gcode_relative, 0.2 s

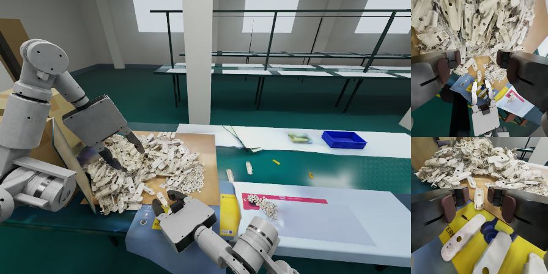R 519 181 31, 71 57 -41, 62 -78 -1, 57. L 627 332 172, 21 -20 -96, 57 -77 29, 101. Base. Camera 57 -1 662, 83 0 -55, 0 -100 0

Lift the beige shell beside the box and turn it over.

T1 G91 G1 X0.5 Y-0.3 Z-1.3 A0.0 B0.0 C0.0 S56.5
T2 G91 G1 X0.0 Y0.0 Z0.0 A0.0 B0.0 C0.0 S100.7
